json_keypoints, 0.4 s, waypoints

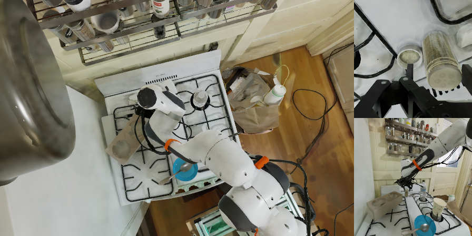R 723 139 108, 18 -18 -97, 68 73 -1, 61. Camera 474 177 1232, 10 -5 -99, -42 -91 0
{"arm": {"points": [701.1, 160.6, 223.9, 695.7, 109.5, 108.2, 750.5, 169.0, 107.6]}}

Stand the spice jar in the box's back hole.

{"arm": {"points": [707.3, 162.4, 219.4, 720.5, 131.5, 103.4, 739.1, 151.5, 103.4]}}
